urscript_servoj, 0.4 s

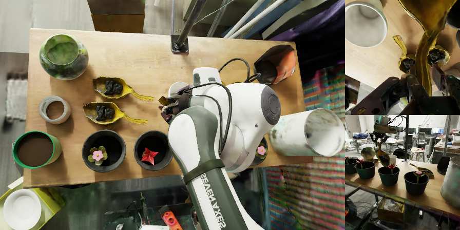R joints 10 -1 -8 -123 30 131 -69, 580 98 216, 18 39 -91, -81 58 9, 27. Camera 444 211 842, 16 -21 -97, -2 -98 21
servoj([0.1814, -0.0170, -0.1369, -2.1530, 0.5196, 2.2950, -1.2080])
rq_move(175)

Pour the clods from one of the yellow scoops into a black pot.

servoj([0.1531, -0.1455, -0.2084, -2.2868, 0.7858, 2.3060, -1.4734])
rq_move(254)
